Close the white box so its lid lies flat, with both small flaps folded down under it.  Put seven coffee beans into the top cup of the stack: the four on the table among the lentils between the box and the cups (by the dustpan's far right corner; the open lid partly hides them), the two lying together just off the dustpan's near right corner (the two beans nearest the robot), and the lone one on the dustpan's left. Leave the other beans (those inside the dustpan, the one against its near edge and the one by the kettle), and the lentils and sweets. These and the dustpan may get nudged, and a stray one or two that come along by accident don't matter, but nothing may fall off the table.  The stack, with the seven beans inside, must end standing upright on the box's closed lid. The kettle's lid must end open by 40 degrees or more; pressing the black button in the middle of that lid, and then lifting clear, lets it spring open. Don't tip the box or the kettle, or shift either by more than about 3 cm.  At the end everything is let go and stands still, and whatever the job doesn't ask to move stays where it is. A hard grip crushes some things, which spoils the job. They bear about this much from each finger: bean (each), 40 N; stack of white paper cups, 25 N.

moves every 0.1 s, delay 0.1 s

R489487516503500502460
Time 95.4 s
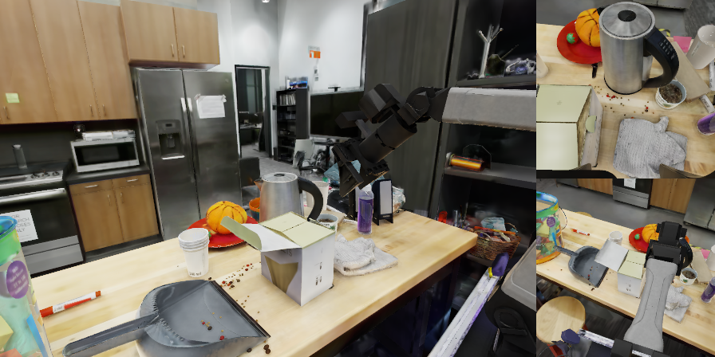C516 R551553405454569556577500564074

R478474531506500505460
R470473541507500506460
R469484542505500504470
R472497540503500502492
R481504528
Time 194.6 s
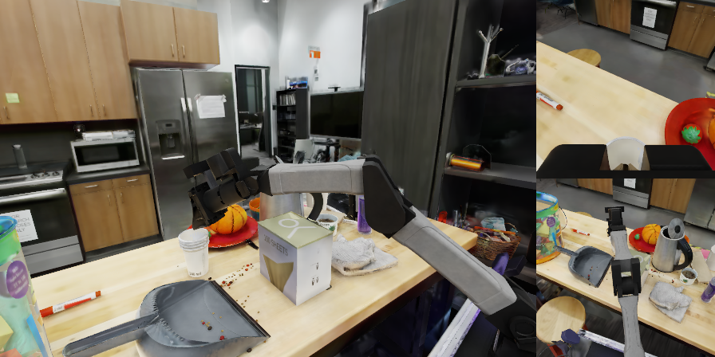C516 R448574410418542539543499590005

R491503503501497504495
R492505503501497503495
R492504501500497503495
R494501499500497503495
R494498498500497503495
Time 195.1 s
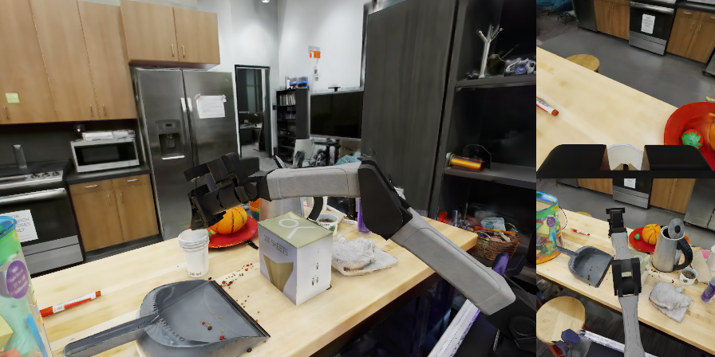C516 R447577412418541540544499590005

R495496497500497502495
R495494497500497502495
R495494497500497502495
R495493497500497502495
R496492497500497503495
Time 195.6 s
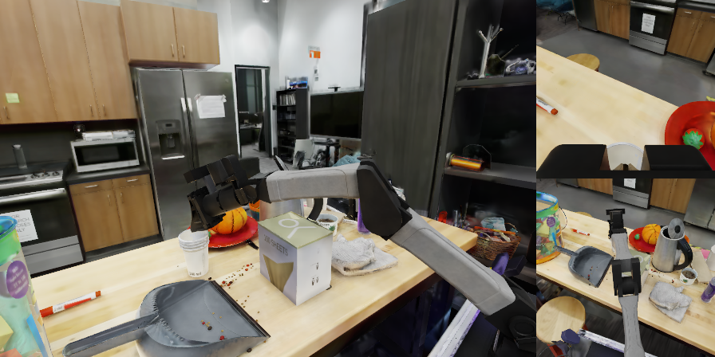C516 R446579412418541539543500590005

R496490498501497503495
R497489499501498503495
R498490500
R499491501
R500493502
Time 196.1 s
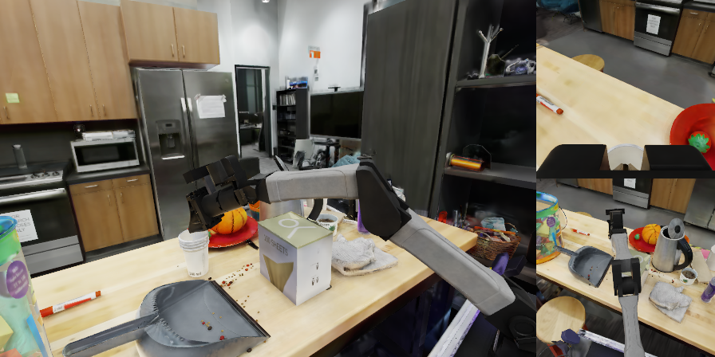C516 R445578411416540537540501591005

R501495502
R501497501
R501497500
R501497499
R501498499
R501498499
R501498499
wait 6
R500505500499500498495
R500511500
R500513500499501497495
R500516501499501497495
R500516501499501497514
R500516501499501497511
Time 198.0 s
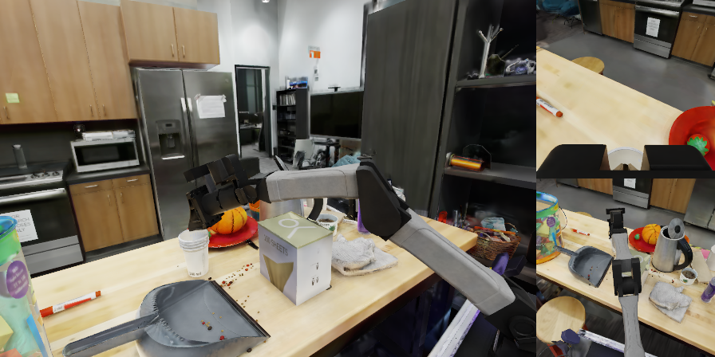C516 R445577412416539537541500591005

R500515500499500497511
R500516500499500497500
R500515501499500497500
R500515501499500497500
R500515500498500497500
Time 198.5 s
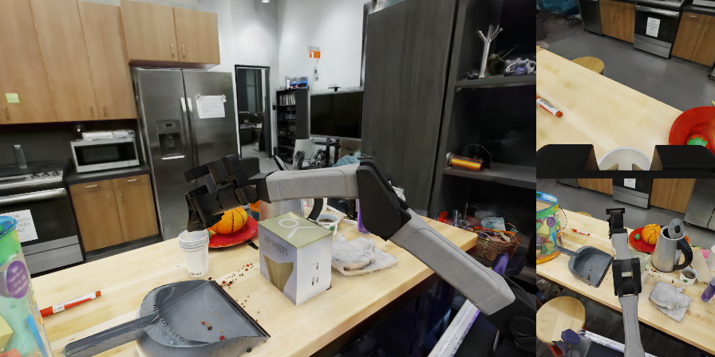C516 R445577412416539537540500591015

R501497499500500500500
R502477499501500503500
R507456496502500505500
R512439494503500507500
R523439488500508505500
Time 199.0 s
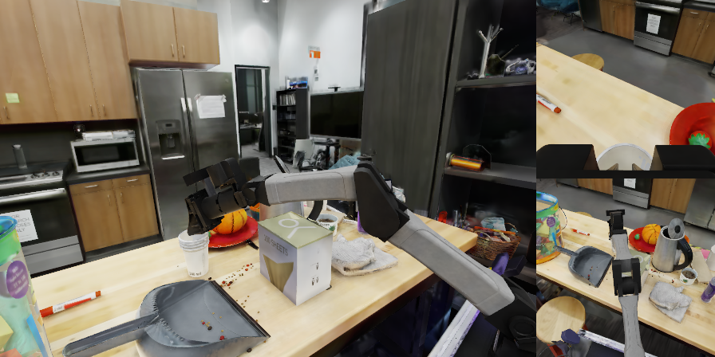C516 R445579411416541537540500591015

R534440482497515503500
R540453480495522501500
R539470476492525499500
R537494475490527497500
R537512478489528496500
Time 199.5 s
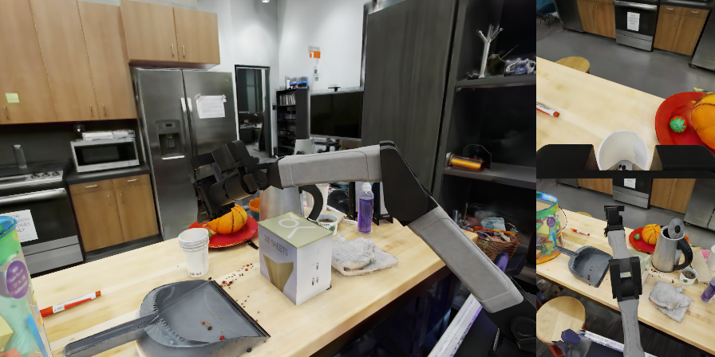C516 R456570405426544551557503582015

R532510488492522497500
R530510491492522497500
R528505492493523500500
R523499492495521502500
R522509488494521500500
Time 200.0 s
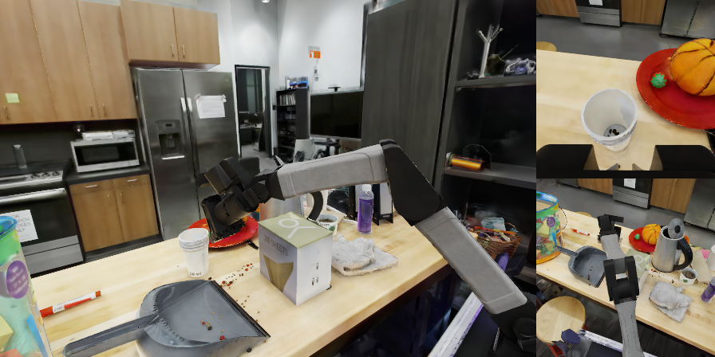C516 R465583401445556562576503565015

R521514487493521499500
R518512490494520500500
R517521492494520498500
R515528494494519497500
R512531494494518496500
